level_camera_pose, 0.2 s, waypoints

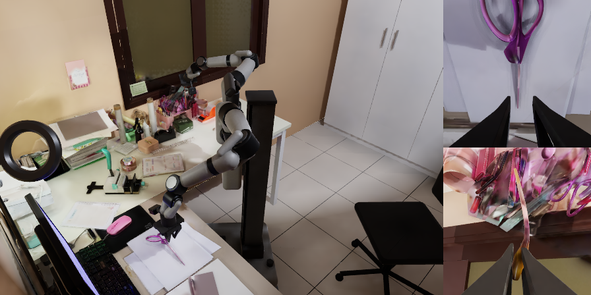R -226 834 1907, -29 76 58, -91 -2 -42, 8. L -198 1016 860, 0 100 1, 73 0 68, 24. Base. Camera 1111, 0 56 83, 100 0 0
R444708727471576558409498458008 L450754465500600501573500568024 B500500500

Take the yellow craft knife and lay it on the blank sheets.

R450706717462580546417492445003 L449745476496599511578497563044
